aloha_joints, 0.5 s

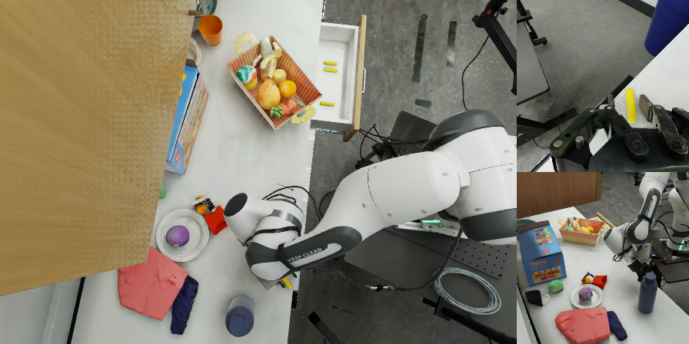R joints 23 30 11 -108 36 111 41, 366 419 21, -61 36 -71, 49 87 2, 42. Camera 496 343 995, 8 -18 -98, -91 -41 0
[0.408, 0.521, 0.190, -1.891, 0.626, 1.940, 0.716, 0.48]

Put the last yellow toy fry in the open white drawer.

[0.401, 0.534, 0.202, -1.893, 0.653, 1.968, 0.698, 0.47]
